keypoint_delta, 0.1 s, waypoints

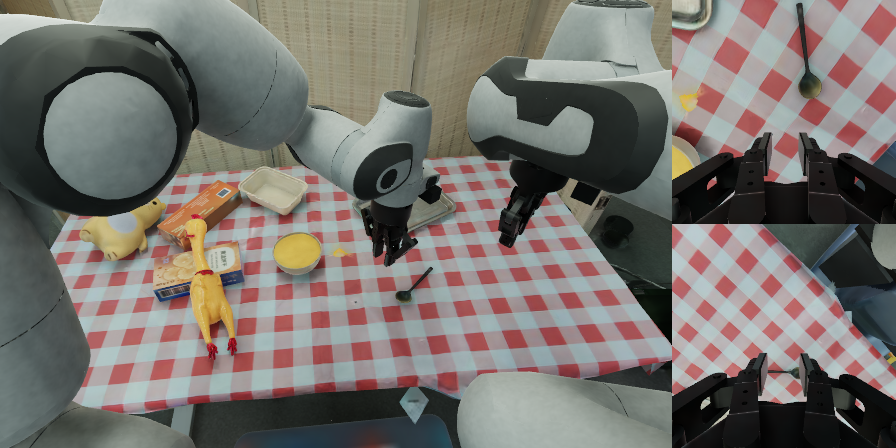R 272 463 431, 0 100 -1, -67 0 -74, 30. L 83 616 513, -4 100 -6, 62 -2 -79, 25. Camera 762, -2 72 70, 100 2 0

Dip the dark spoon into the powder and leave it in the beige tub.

R503508499501499500495499505 L533520515503501498492500500
